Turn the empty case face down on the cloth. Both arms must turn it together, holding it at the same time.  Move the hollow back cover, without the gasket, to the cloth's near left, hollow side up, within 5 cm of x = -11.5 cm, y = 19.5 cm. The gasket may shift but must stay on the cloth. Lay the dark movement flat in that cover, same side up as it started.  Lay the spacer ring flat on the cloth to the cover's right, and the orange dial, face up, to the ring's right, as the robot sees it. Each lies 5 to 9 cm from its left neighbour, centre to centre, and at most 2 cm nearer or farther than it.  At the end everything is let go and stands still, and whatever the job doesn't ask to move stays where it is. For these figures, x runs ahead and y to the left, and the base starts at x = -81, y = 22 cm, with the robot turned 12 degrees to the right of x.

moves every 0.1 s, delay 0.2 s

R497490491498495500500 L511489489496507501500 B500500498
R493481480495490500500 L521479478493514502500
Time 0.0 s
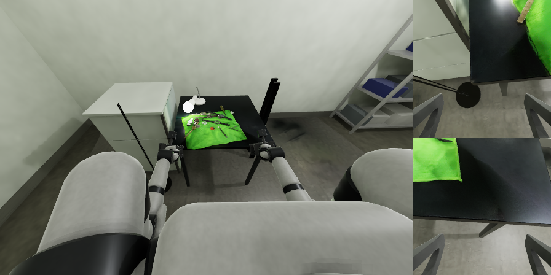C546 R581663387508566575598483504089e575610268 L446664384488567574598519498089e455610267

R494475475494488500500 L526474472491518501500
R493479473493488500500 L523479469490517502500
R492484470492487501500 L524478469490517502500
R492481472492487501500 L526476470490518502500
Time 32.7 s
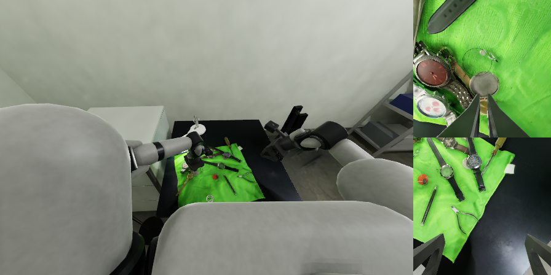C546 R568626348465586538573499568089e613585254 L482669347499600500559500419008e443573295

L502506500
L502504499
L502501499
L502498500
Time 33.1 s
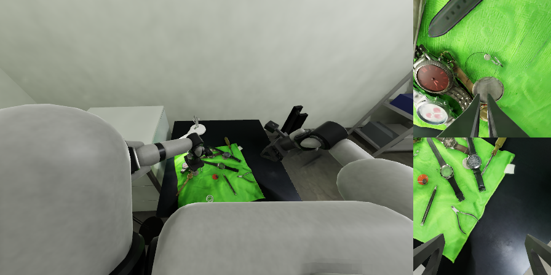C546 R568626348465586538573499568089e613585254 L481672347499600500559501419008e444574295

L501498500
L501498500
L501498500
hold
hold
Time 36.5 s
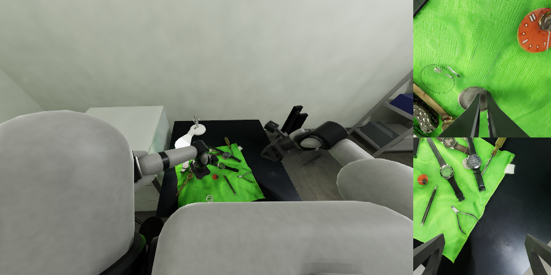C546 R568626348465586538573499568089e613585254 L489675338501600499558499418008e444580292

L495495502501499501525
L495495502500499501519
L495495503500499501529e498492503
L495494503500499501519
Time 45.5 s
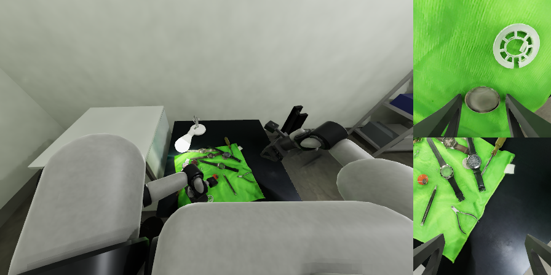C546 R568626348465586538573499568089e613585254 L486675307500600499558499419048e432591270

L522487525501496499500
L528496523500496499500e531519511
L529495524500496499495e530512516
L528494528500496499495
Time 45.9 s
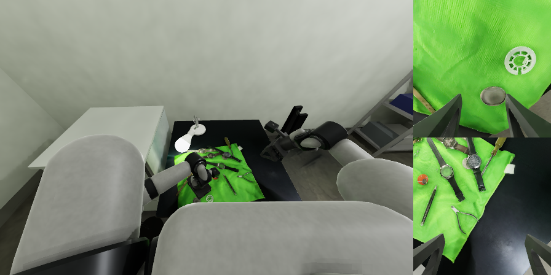C546 R568626348465586538573499568089e613585254 L492667316500600499563500422048e438594273

L526494527500496499495
L527489532502496499495
R501498501 L528490532502496500495
L526492529501496500500
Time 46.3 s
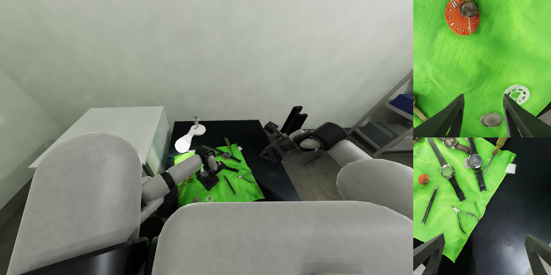C546 R567627347465586538573499568089e613585253 L501668326501600498568498426040e449597280

L523495526501496500500
L519498523501497499500
L517502517e519500510
L514501514501499499500e516502506
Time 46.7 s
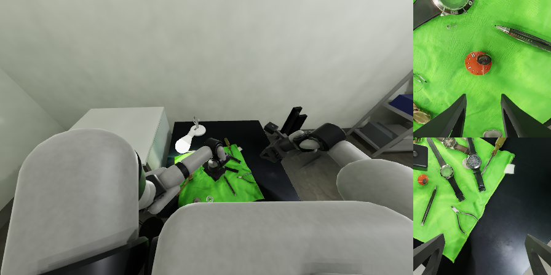C546 R570624345466586538573499568089e615582250 L510666332499600498571500430038e461594284

L514500509
L510501503
L505502503
L505502502
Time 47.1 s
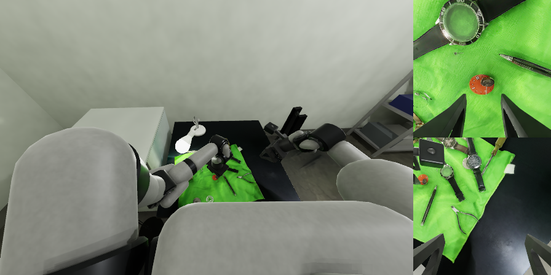C546 R570625345465586538573499568089e615582250 L514668337499600498573500432038e467593287

L504504501e502503500
L504505500e502504499
L506505499
L506505498
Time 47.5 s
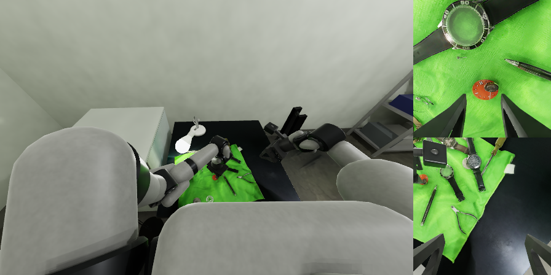C546 R570625345465586538573499568089e615582250 L513669339498600500573501431038e468593287

L504501500
L505498500
L505498500
L505498500
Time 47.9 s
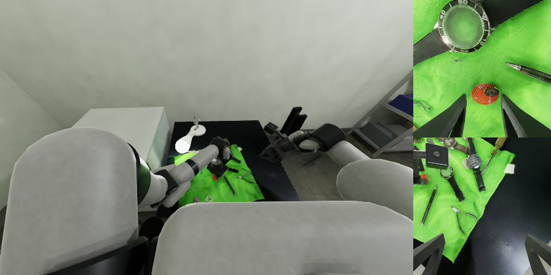C546 R570625345465586538573499568089e615582250 L513671339499600499573500432038e469593287

L505498500
L504498500
L503498500
L501498500
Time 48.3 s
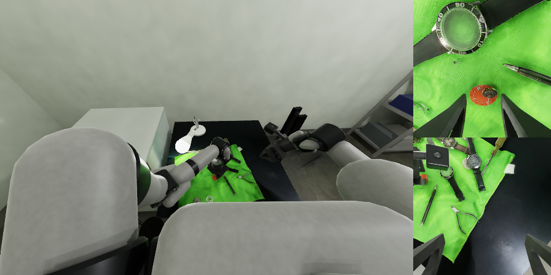C546 R570625345465586538573499568089e615582250 L514671339499600500573500431038e469593287

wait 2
L502500497
L505501496
L504500497
L502501498
L499503500
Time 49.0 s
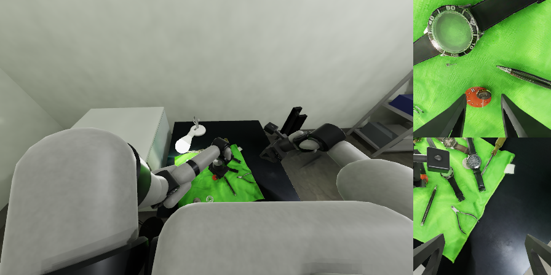C546 R570625345465586538573499568089e615582250 L516672337501600499572499431038e469593286

L498505501
L498506501
L497504501
L498502501
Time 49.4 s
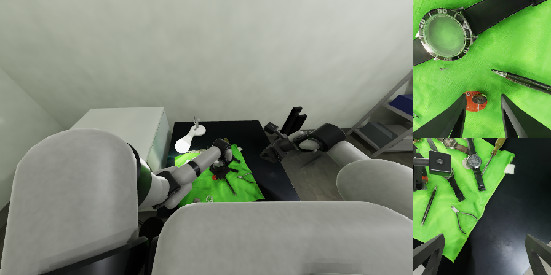C546 R570625345465586538573499568089e615582250 L516674337501600499572499431038e470594286

hold
hold
hold
hold
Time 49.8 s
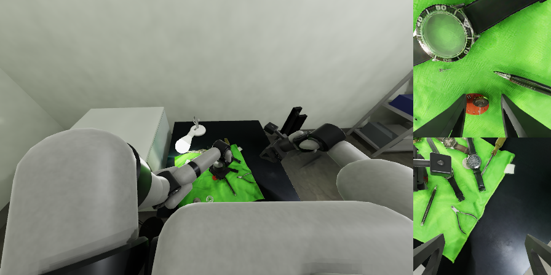C546 R570625345465586538573499568089e615582250 L516674337500600500572500431038e470594286

L499500500500499500495
L499500500500499500495
L499499501500499500493
L500499500500500500493
L500499500500500500493
L499499501500499500493
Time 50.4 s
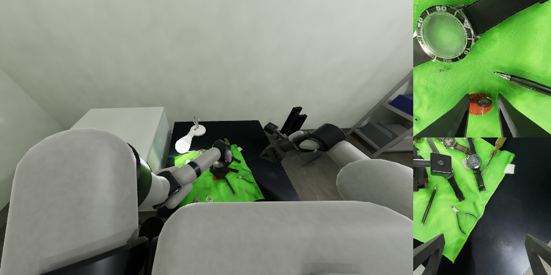C546 R570625345465586538573499568089e615582250 L516674337500600500572500431029e470594286

L499499500500499500493
L500499500500500500493
L500499499500500500493
L500499500500500500493
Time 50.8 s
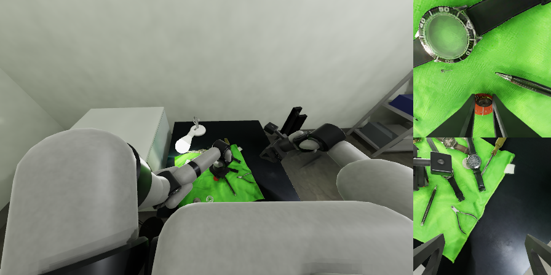C546 R570625345465586538573499568089e615582250 L516674338500600500573499432017e470594286

L500499499500500500494
L500499499500500500495
L500499499500500500507
hold
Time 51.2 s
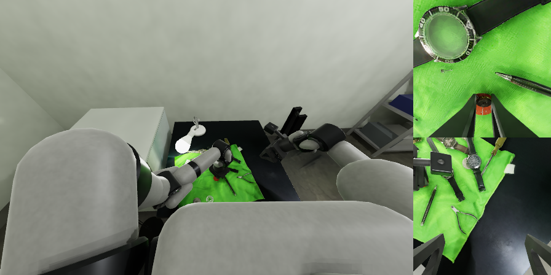C546 R570625345465586538573499568089e615582250 L516674338500600500573499432016e470594286

hold
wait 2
L496482495
L492466491
L482473484
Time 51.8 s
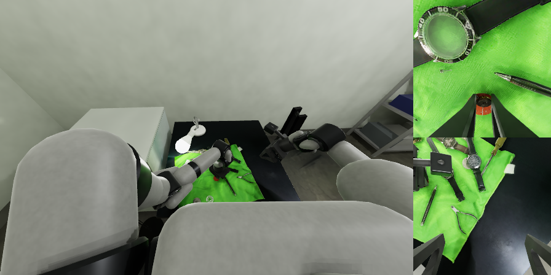C546 R570625345465586538573499568089e615582250 L517673337501600500573499431016e469594285

L471491478
L466500473
R500497500 L479500480
R500495501 L483495484
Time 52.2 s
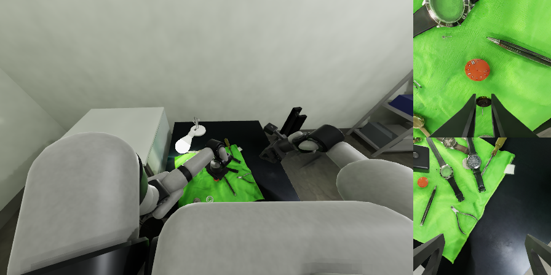C546 R570626345465586538573499568089e615582250 L509667328501600499573499431016e460597279

L481494482
L473496475
L476503479498500503500
L480498481
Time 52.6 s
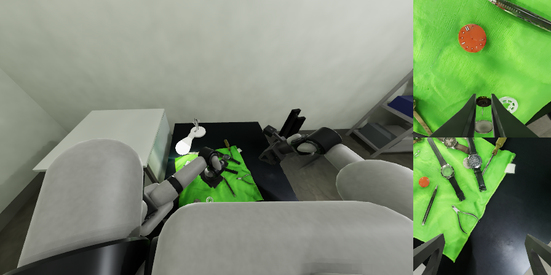C546 R571626346466586538574499568089e615581251 L506667324503600501572499431016e455598273

L481494484
L477496482
L478501480
L488499490
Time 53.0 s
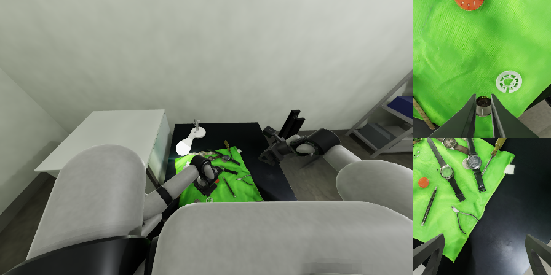C545 R569626347465586538573499568089e613580251 L496667315502600500573499431016e446597266

L492502496
L493505497
L493506497e497502491
L495505495e499504490
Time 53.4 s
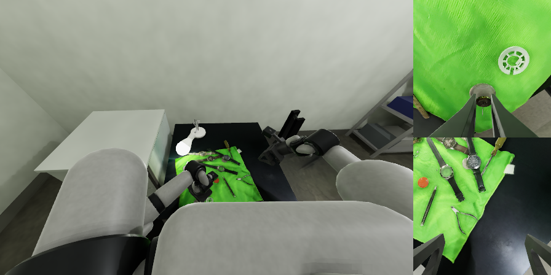C545 R569626347465586538573499568089e613580251 L491668310500600500573500432016e442597261

L498504493
L497502497
L495503499
L496503499
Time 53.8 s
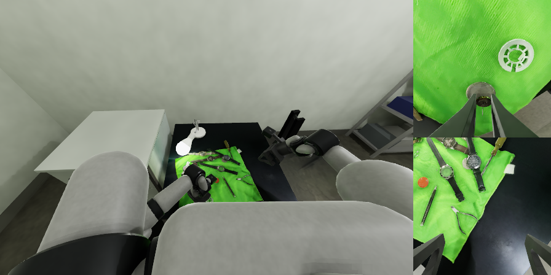C545 R569627347465586538573499568089e613580251 L489671308500600499573500431016e441597257

L497502499e499502495
L498501499e501502495
L501498499
L500496502
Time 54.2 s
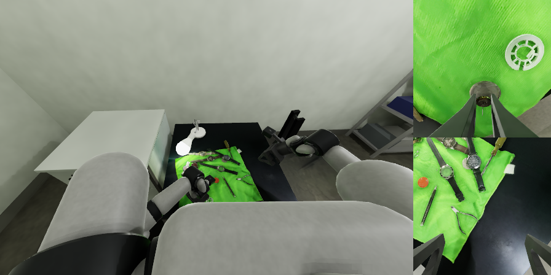C545 R569627347465586538573499568089e613580251 L488673307500600500573500431016e441597256

L499496503
L499497503
L500497503
L500498502
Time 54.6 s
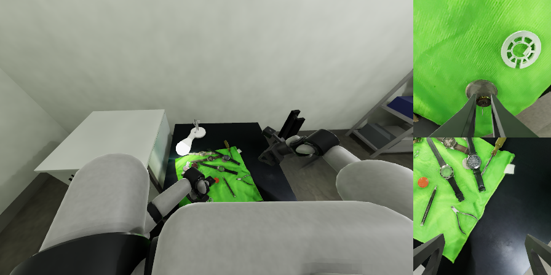C545 R569627347465586538573499568089e613580251 L488673306500600499573499431016e441598256

hold
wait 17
L501499502
L501500505
L501502505
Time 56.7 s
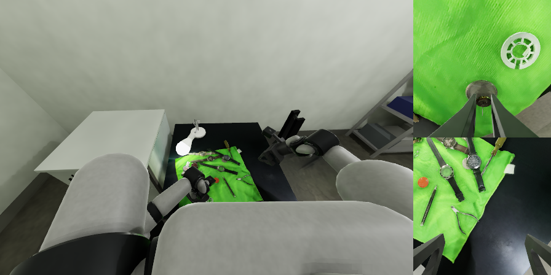C545 R569627347465586538573499568089e613580251 L489673307500600499573499431016e441598256

L502503503
L502505500
L503505499
L502504498
